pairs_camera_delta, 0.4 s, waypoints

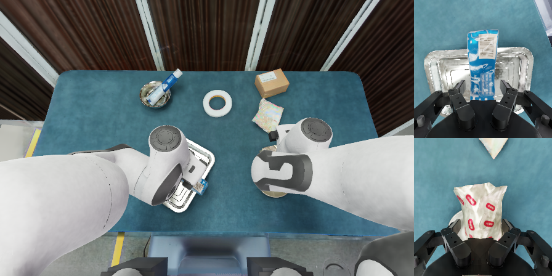R 252 104 817, 1 38 93, 99 -13 4, 85. L -88 127 792, 1 39 92, -55 77 -32, 72. Camera 831, -1 -38 -92

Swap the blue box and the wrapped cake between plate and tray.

R: position x=+0 y=-3 z=+7 rotation rx=-0.3 ry=+0.0 rz=-0.2 | L: position x=-3 y=-1 z=+4 rotation rx=+0.1 ry=-0.6 rz=-1.1 grip=+1
